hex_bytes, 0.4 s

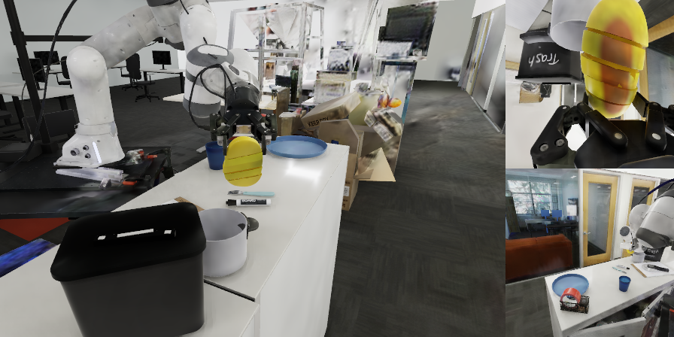R -16 198 565, 5 44 -90, 100 1 6, 67. Camera 409, 0 38 92, 100 0 0

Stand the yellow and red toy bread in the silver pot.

7E27E982481A7D480FAD5
